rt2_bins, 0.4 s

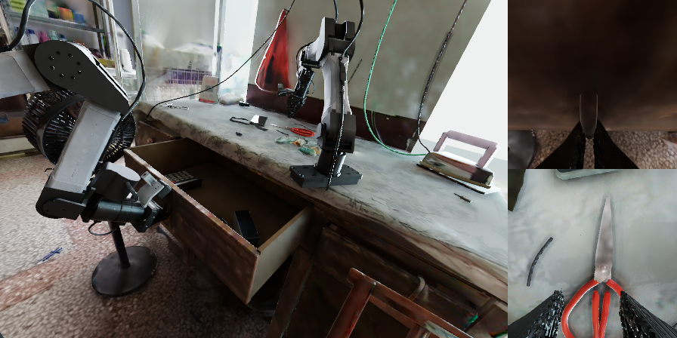R 458 -523 326, 13 14 -98, 78 -63 1, 47. L 124 15 76, 43 -71 -57, -86 -52 0, 9. Camera -391 -21 498, 82 -35 -44, -32 -94 15

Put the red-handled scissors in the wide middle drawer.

0 128 123 123 127 129 126 124 128 128 128 128 128 128 255
